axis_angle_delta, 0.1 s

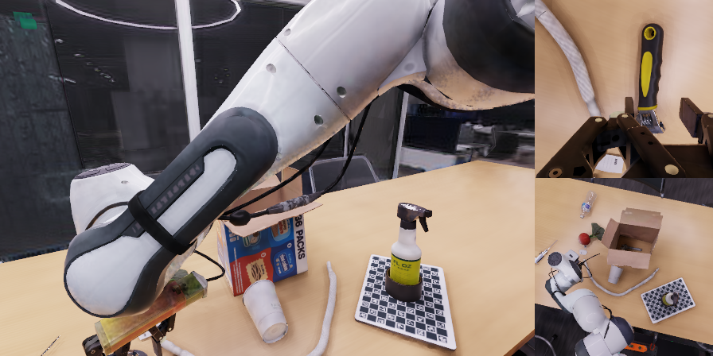R 467 509 79, -1 0 -100, -37 93 0, 50. Camera 70 440 512, 88 -38 -30, -40 -92 -2

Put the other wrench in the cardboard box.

position: 0.1 -0.1 0.0; rotation: -0.89 0.20 -0.42 0.2; gripper: 5.0
